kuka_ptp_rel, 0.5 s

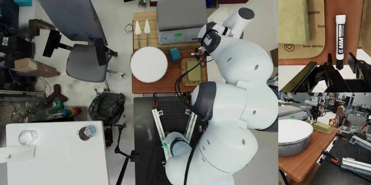R joints -3 48 -18 -86 17 132 59, 670 -224 49, -1 0 -100, 100 5 -1, 34. Camera 298 204 844, 8 8 -99, 0 -100 -8

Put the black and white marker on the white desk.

PTP_REL {A1 -0.27, A2 1.85, A3 0.47, A4 0.60, A5 0.42, A6 1.28, A7 -0.09}
GRIP(34.2)
